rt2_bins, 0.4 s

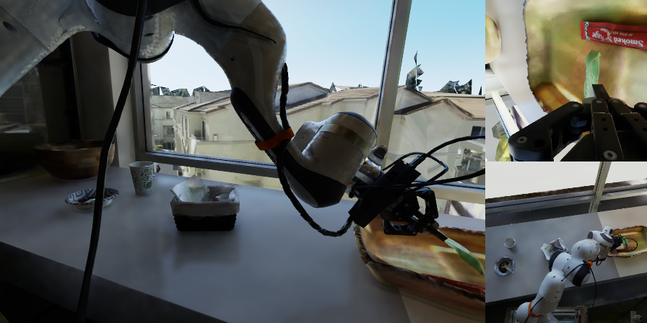R 579 -590 91, 17 -83 -53, -11 52 -85, 0. Camera -4 -470 333, 84 50 -22, 51 -86 2

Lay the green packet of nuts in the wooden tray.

0 128 128 122 129 128 128 255
